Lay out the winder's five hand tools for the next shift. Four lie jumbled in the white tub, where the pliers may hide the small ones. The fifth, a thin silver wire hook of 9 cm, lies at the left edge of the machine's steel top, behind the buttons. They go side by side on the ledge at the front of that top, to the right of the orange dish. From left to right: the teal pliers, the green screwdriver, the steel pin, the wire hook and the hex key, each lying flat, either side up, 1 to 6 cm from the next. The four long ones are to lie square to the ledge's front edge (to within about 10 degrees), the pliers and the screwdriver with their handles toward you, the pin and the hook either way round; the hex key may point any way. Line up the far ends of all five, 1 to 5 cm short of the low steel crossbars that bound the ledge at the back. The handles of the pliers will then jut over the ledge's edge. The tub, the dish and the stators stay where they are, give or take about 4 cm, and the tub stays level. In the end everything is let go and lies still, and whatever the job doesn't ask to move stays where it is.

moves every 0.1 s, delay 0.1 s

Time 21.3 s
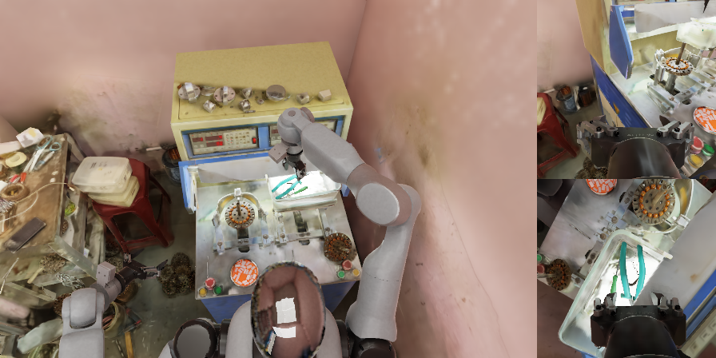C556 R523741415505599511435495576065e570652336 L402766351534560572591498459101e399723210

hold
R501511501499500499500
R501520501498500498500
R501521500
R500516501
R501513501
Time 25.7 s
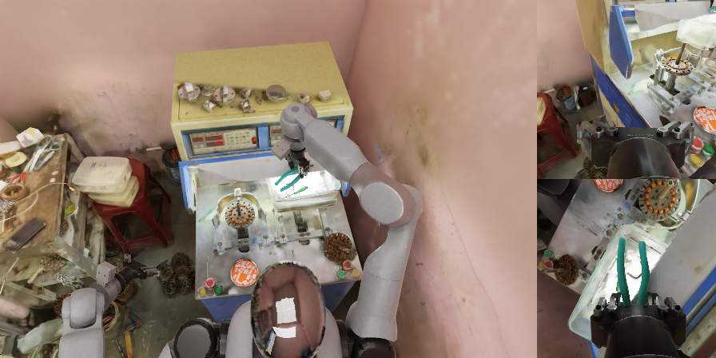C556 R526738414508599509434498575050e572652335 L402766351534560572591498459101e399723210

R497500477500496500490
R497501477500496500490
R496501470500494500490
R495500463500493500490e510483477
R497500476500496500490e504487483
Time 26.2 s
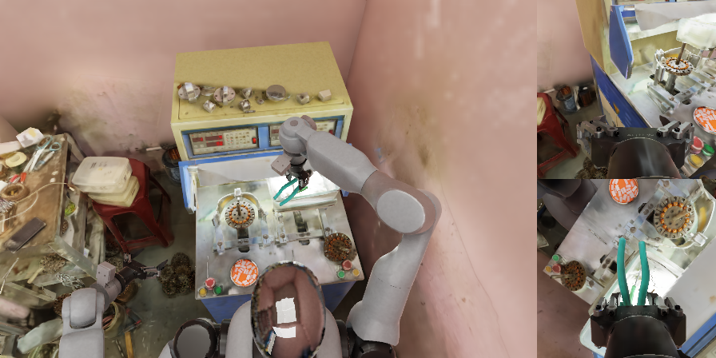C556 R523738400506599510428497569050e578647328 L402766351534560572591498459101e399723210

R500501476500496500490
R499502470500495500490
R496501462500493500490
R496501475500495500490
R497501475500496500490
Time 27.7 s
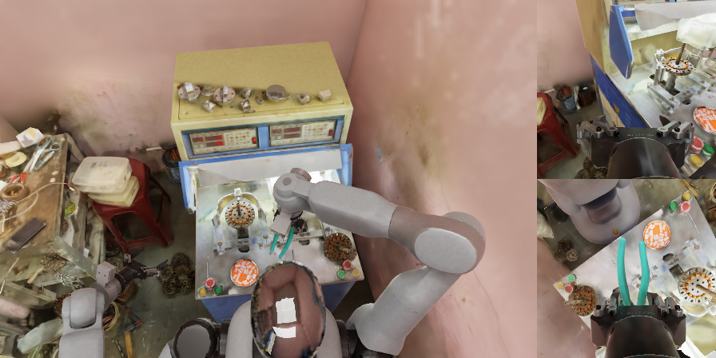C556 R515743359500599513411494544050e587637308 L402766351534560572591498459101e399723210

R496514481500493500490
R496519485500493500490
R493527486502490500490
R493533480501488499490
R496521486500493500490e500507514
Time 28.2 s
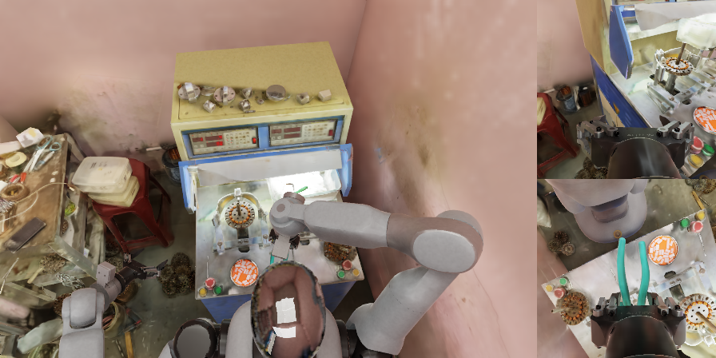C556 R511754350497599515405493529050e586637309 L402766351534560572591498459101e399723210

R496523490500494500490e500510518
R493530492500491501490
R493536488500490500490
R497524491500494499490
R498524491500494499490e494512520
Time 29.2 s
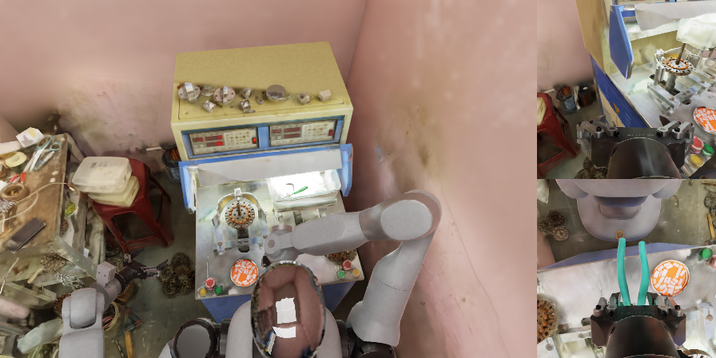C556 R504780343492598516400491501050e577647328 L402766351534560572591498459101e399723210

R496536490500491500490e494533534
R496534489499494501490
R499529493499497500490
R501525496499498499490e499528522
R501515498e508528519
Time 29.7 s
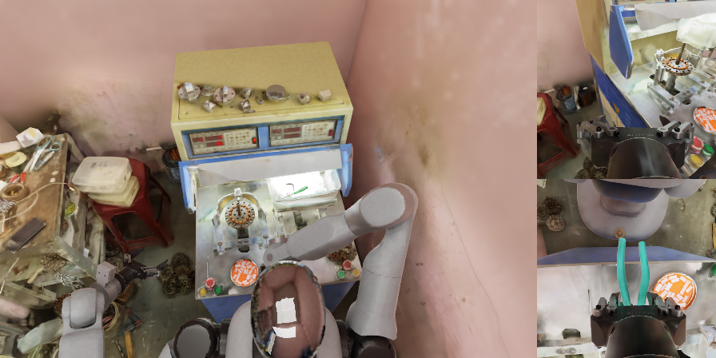C556 R502795341490598517401491490050e572658340 L402766351534560572591498459101e399723210

R499512496
R498511499500499501490
R500512500e506521511
R501510500e510524512
R499508498
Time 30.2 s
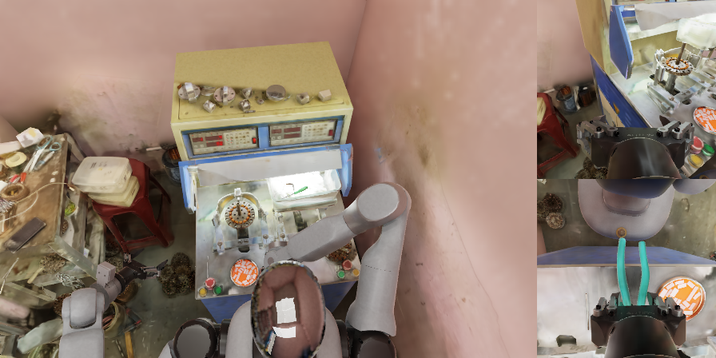C556 R502801341490598517401492488050e574668347 L402766351534560572591498459101e399723210

R499505499
R500505500e507516506
R501506500e509520508
R499506498
R499505499
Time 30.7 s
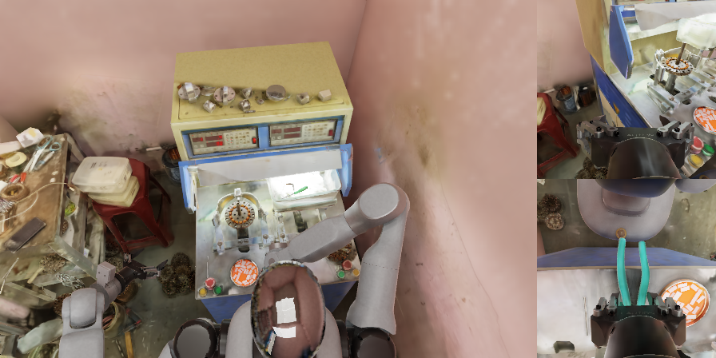C556 R502804340490598516401491488050e577676350 L402766351534560572591498459101e399723210

R500503500501499500514
R500502499500499500512e505508503
R501501499500500500510e506508502
R500501498
hold
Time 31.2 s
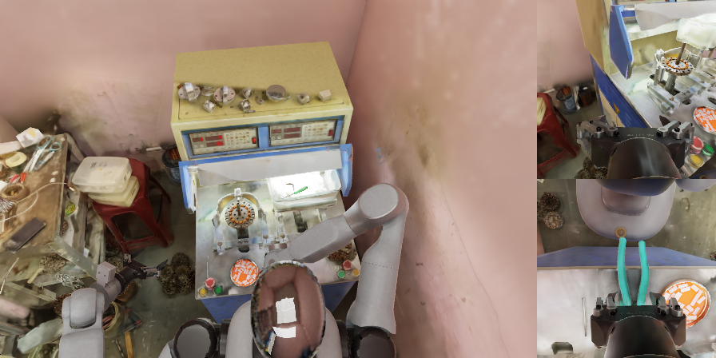C556 R501805341489598517401491488061e578678351 L402766351534560572591498459101e399723210

R501501498
hold
hold
hold
hold
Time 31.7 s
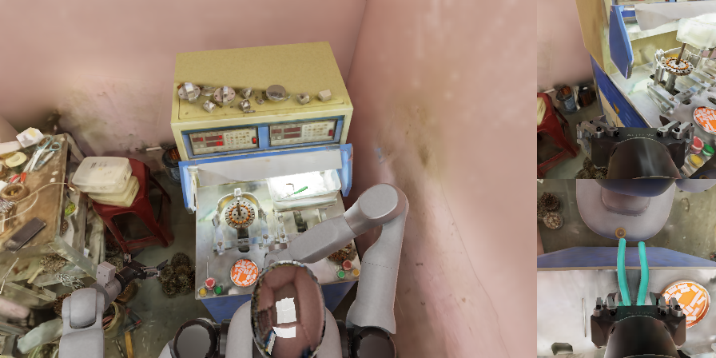C556 R501805340489598517401491488061e579678351 L402766351534560572591498459101e399723210

hold
R501488501
R503476501
R503467505502494500500
R504466508503487500500e525484484
R506463511504484500493e529484481
R507462512505483499493
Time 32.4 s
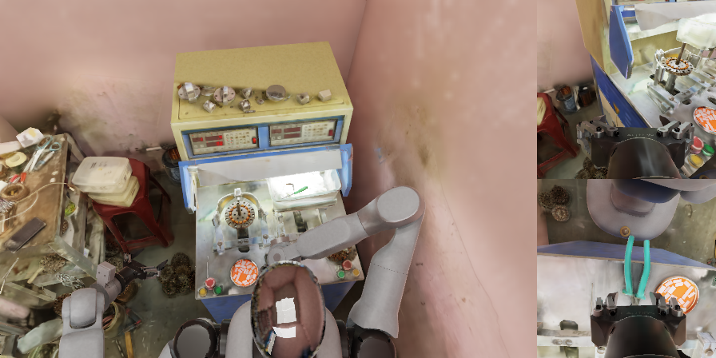C556 R504792342488598517403493476060e587671345 L402766351534560572591498459101e399723210

R507461513506482499491
R507461513505482499494
R507461513505482499493
R506461513505482500495
R506460514505482500493
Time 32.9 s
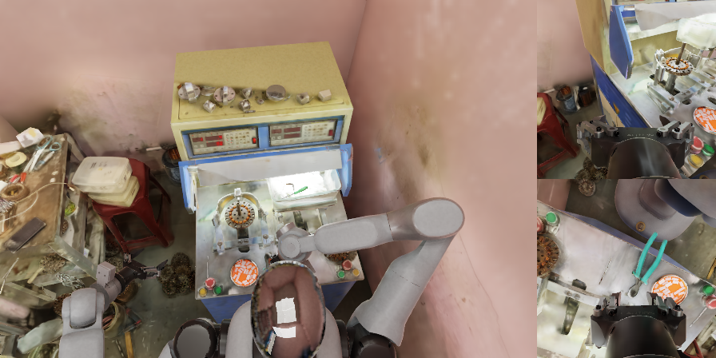C556 R509773347484597520417498444049e601663332 L402766351534560572591498459101e399723210

R507460514505482500495
R506461514506482500492
R506462514505483500494
R506464515505483499492
R519460523507481496495e448407393
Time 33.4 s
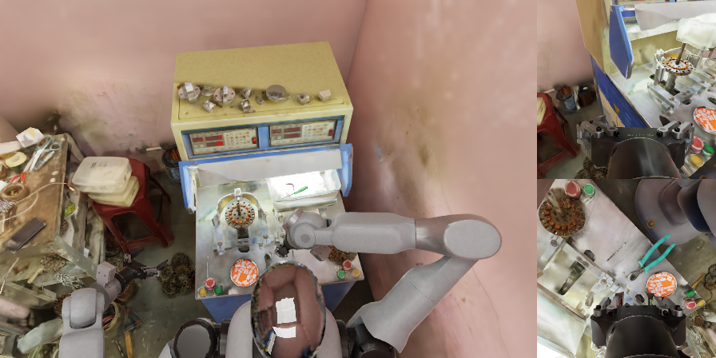C556 R509757352476595520440502420038e609657317 L402766351534560572591498459101e399723210

R526456528508479496493e468441414
R528455529508477495495e489471440
R526460529506477494494e500490469
R520468530503480495500e502498491
R513476532500484495500
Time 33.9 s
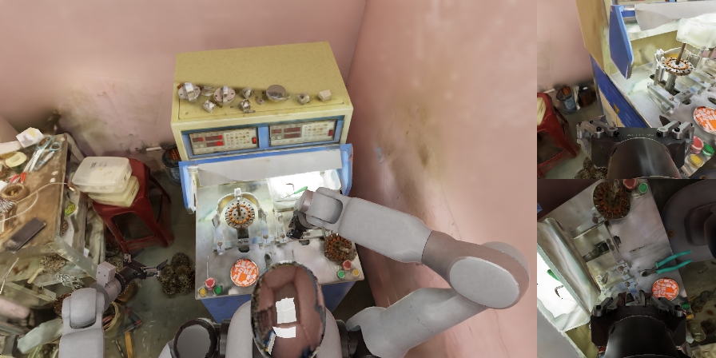C556 R517741362475595520473513404029e598636293 L402766351534560572591498459101e399723210

R510482532499485493500
R509487535498484493500e466488513
R510490536498484493500e461489515
R513493540499486492500
R510496539499486493500
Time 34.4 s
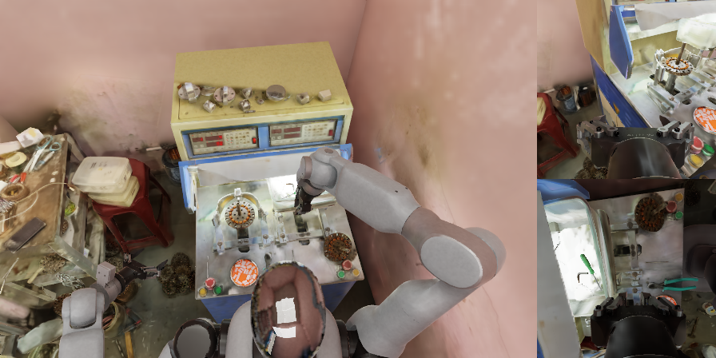C556 R523734377483598509507510401028e588634301 L402766351534560572591498459101e399723210

R506498526499491495500
R506498526499491495500
R508498532499487494500e488512530
R506499526499492496500e494512524
R503500525499490496500
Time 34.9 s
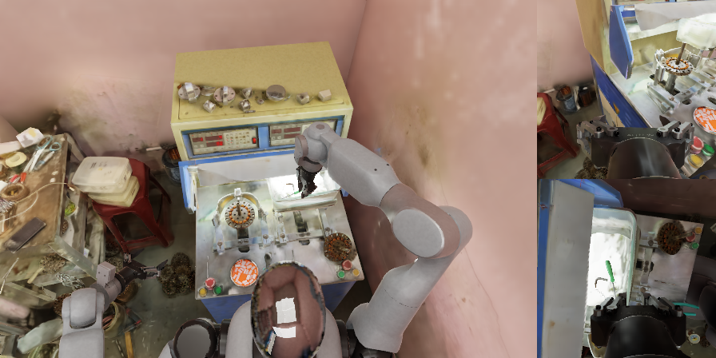C556 R529734392493600503528505404028e580638314 L402766351534560572591498459101e399723210

R504501529499485493500
R502502521499491496500
R500506517500495499500
R501510517500495499500
R501512516499495498500
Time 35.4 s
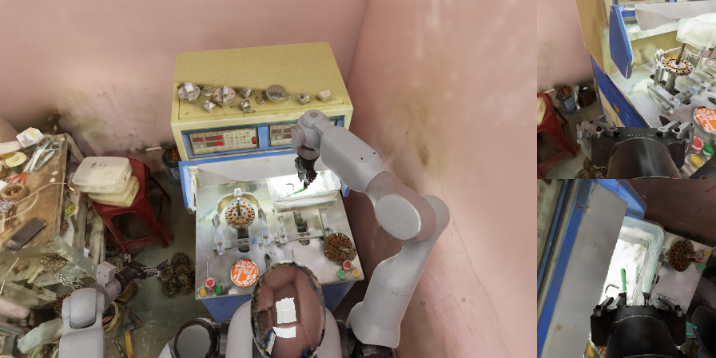C556 R531736402499600501545501411028e575642323 L402766351534560572591498459101e399723210

R501506510
R499506506e503508508
R499508505500499500500e505508508
R497509504
R498506504
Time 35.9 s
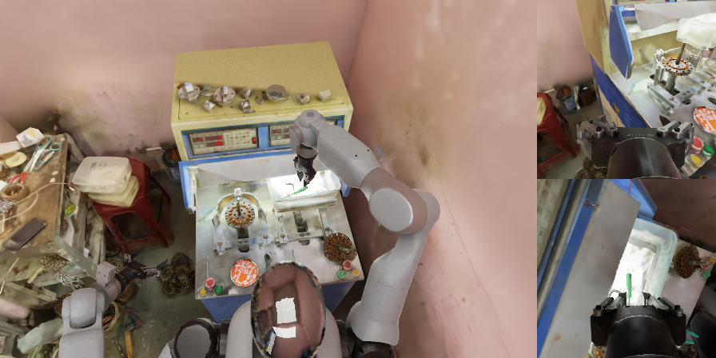C556 R531741406501600500548499413028e575647329 L402766351534560572591498459101e399723210

R498504504501499500500
R498504503
R498504502500499500500
R498505502e504506505
R498504503500499500500e504506505
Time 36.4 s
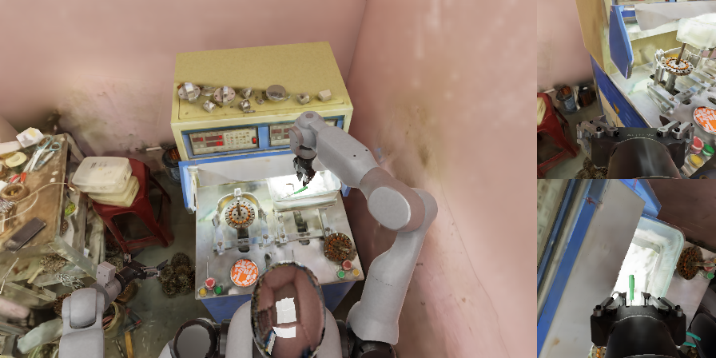C556 R531744408501600500550499413028e575648330 L402766351534560572591498459101e399723210

R498502501
hold
hold
R498499501
R498499501
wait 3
R499509500
R498517500
R499518498
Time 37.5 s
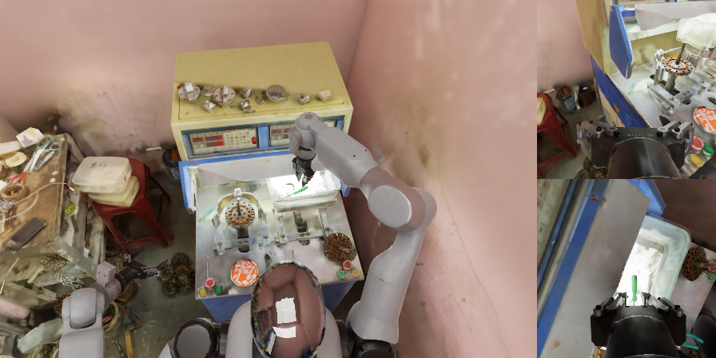C556 R530746409500600501550500414028e575650332 L402766351534560572591498459101e399723210

R501515499
R501512500
R501511499
R501509499e506506504
R502507499e507506504
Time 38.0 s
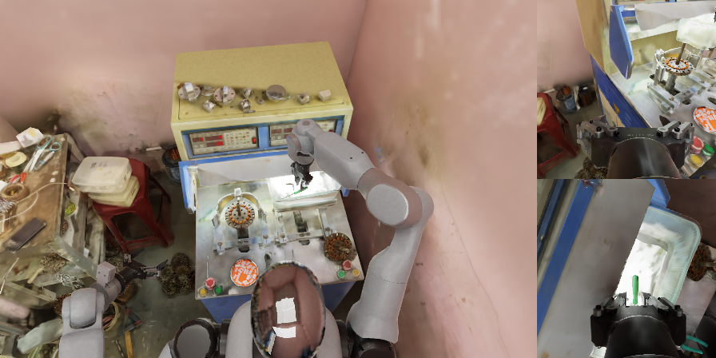C556 R530753409501600500550500414028e576652334 L402766351534560572591498459101e399723210

R500505498
R500504499
R500505500
R501506500
R501505500
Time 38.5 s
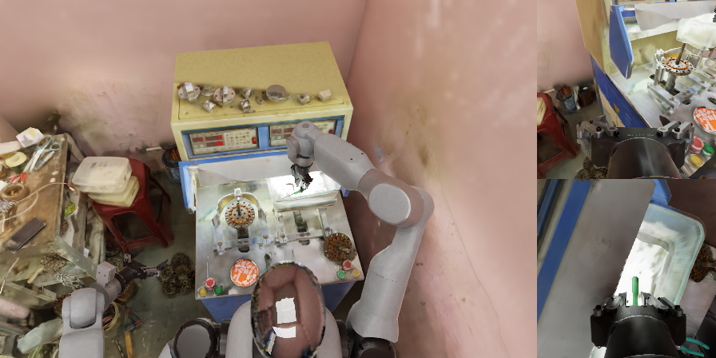C556 R530755409501600500550500414028e577654335 L402766351534560572591498459101e399723210

R501503499500500500473
R501501500500500500473e505503501
R502500500500501500484e505503501
R500500499500501500486
R500500499500500500486
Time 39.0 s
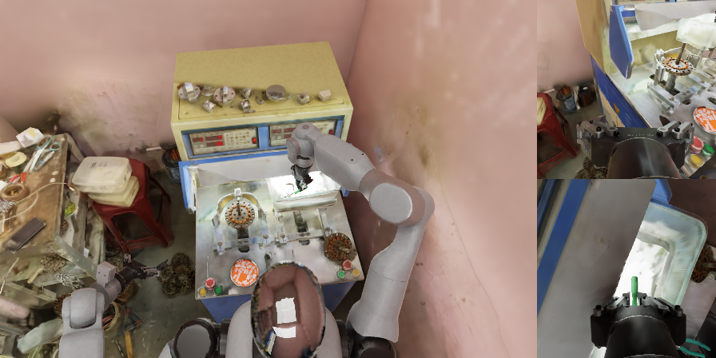C556 R530756409501600500550500414015e578654336 L402766351534560572591498459101e399723210

R501500500500500500486
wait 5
R500492499
R500484498
R499470499
R499463498
R498463500
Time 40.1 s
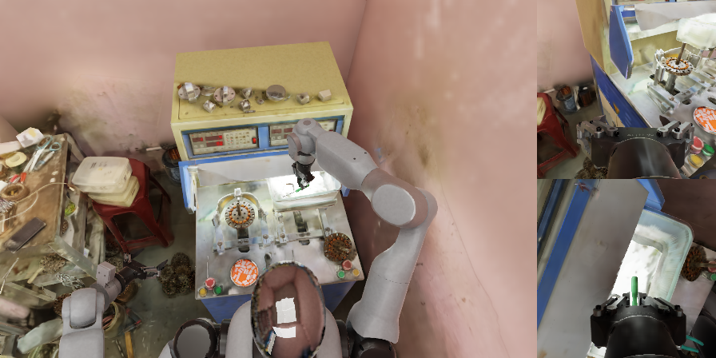C556 R531749407502600499550499413015e578652334 L402766351534560572591498459101e399723210

R498467499
R498481500
R498493501
hold
hold
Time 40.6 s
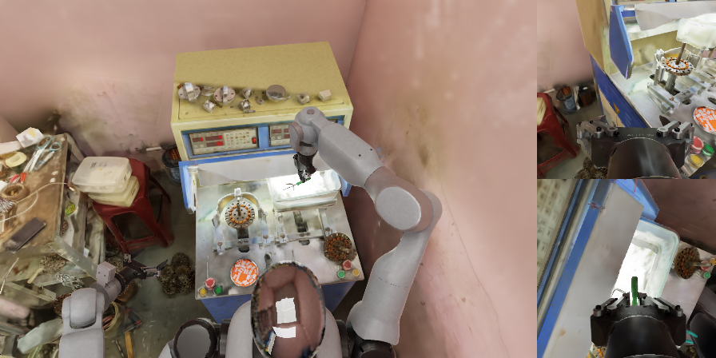C556 R531738407501600500550500413015e579649329 L402766351534560572591498459101e399723210

hold
R497500488501504503490
R496500476503507506490
R497499467505509507490
R496500462505510507490
R497500467503507506490e521487469
R497501467503507506490e521490469
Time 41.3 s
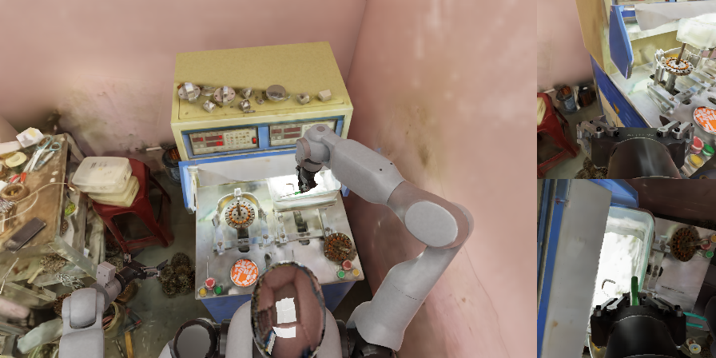C556 R528738395490599508535511407015e590644318 L402766351534560572591498459101e399723210

R499501466505510507490
R499501468504508506490
R497502467504508506490
R495503465505510508490
R497503470504507506490e513495469
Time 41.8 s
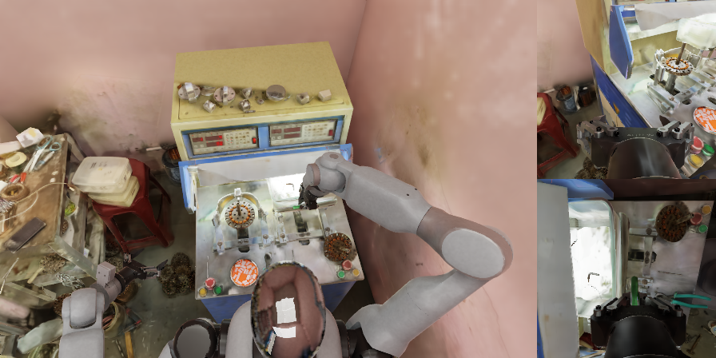C556 R526738380480596519516523404015e603643303 L402766351534560572591498459101e399723210

R496508471504507506490e508493467
R498511470506512507490
R500510475503507505490
R498512478501507504490e498493478
R496514479502513506490e490487475
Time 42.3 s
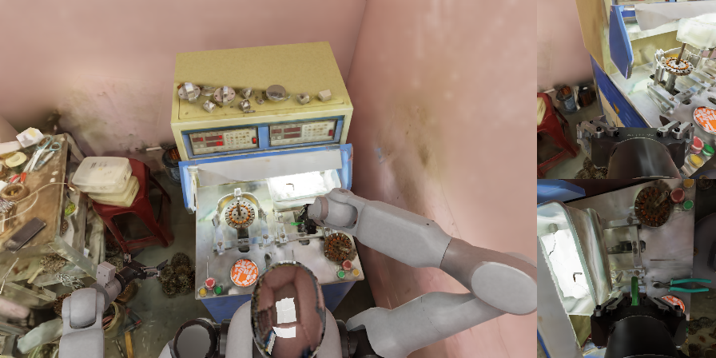C556 R524742367472591530497530405015e609643290 L402766351534560572591498459101e399723210

R501518478499515501490
R501518482495516499490
R498516487494516499490e458475493
R498517488494516498490e448472490
R501518492495517497490
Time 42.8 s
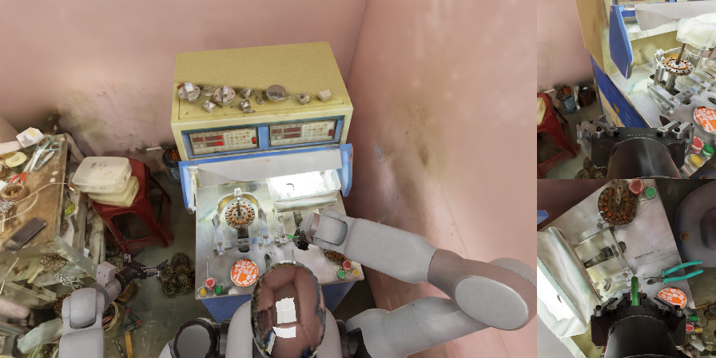C556 R521750357478592531468523408015e597634285 L402766351534560572591498459101e399723210

R499519492494517499490
R499521492494516499490e459488505
R498522493494516499490e460491509
R499523495494517499490
R498524496494517499490
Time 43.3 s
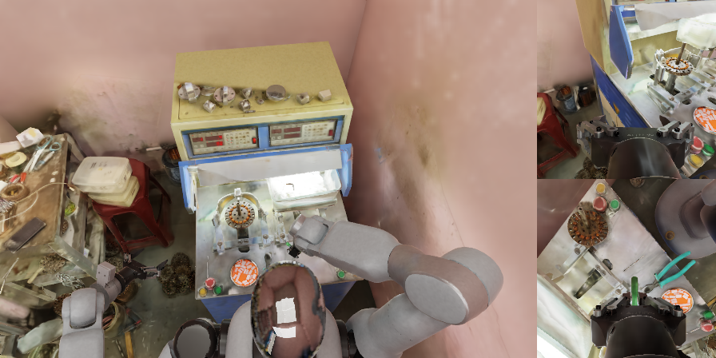C556 R520761353488596525440514421015e576627287 L402766351534560572591498459101e399723210

R498524496494516499490e484505531
R498524497494516499490e494509537
R495525494492516500490
R496525495493517500490
R497524497494517499490e493513534
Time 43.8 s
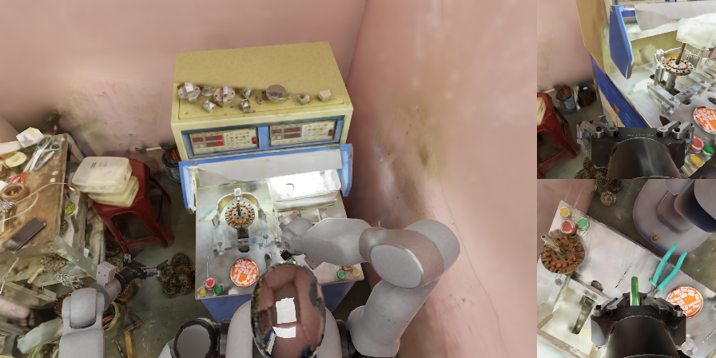C556 R518773350495599516418505443015e565630301 L402766351534560572591498459101e399723210

R498525496494517499490e502518540
R493525493493516501490
R496525494493516500490
R499524497494516499490e505522536
R500522499494516499490e515526539
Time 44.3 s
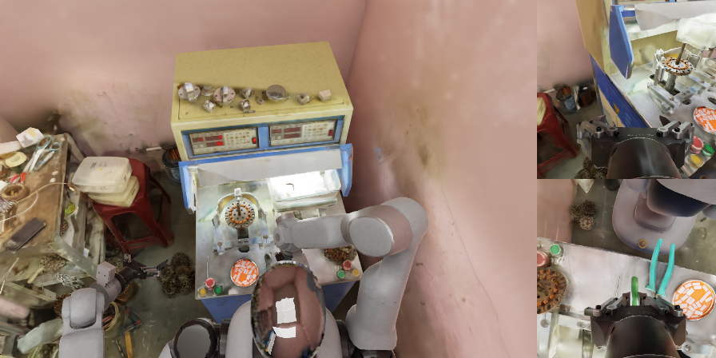C556 R517786347500600505404501471015e560637317 L402766351534560572591498459101e399723210

R495525496495511501490
R497525499499506501490
R500522498500504500490e513525528
R501514498e523525525
R497512496498502501490
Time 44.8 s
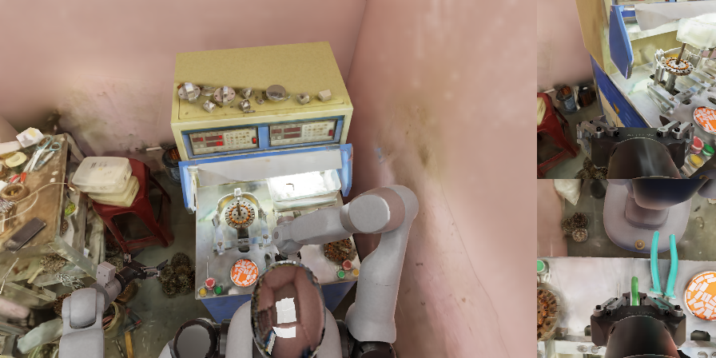C556 R517797347500600502401500486015e565648332 L402766351534560572591498459101e399723210

R498511499
R500510500500502500490e517521517
R501509500e523525518
R498507498
R498505500
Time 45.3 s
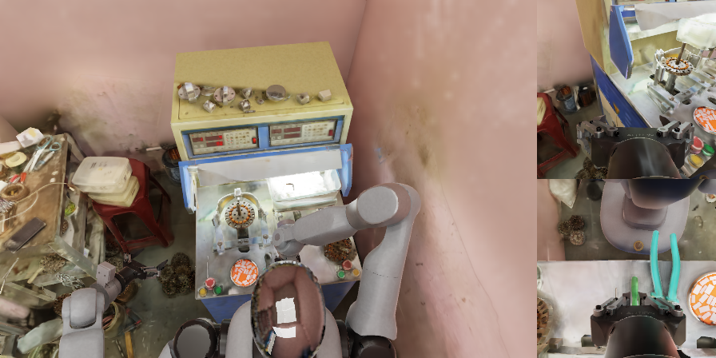C556 R517802346500600500401500489015e573658340 L402766351534560572591498459101e399723210

R499504501e517519510
R500505501e521523512
R498505499
R499504500
R500502501500501500514e508510505
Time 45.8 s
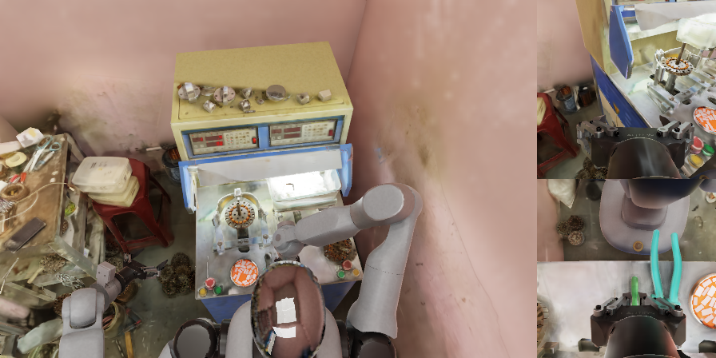C556 R516805346500600500401500488015e578665344 L402766351534560572591498459101e399723210

R500501501500501500508e508509504
R498500500500500500506
hold
hold
hold
